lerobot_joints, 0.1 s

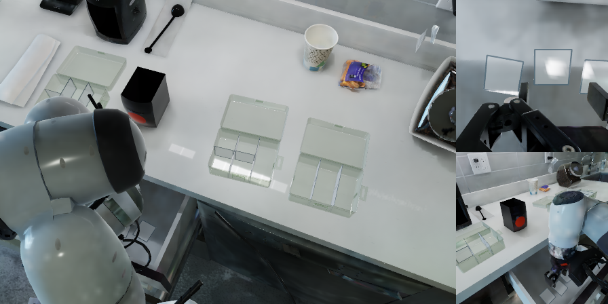R joints 23 24 -1 -155 -29 180 63, 325 180 -140, 0 0 -100, 22 98 0, 63. Camera -1 -151 962, 45 4 -89, 9 -100 0
{"j1.pos": 22.7, "j2.pos": 23.6, "j3.pos": -0.6, "j4.pos": -155.4, "j5.pos": -28.6, "j6.pos": 179.6, "j7.pos": 62.9, "grip.pos": 76}

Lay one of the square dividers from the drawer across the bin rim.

{"j1.pos": 22.8, "j2.pos": 24.0, "j3.pos": -0.8, "j4.pos": -155.1, "j5.pos": -28.8, "j6.pos": 179.5, "j7.pos": 63.3, "grip.pos": 75}
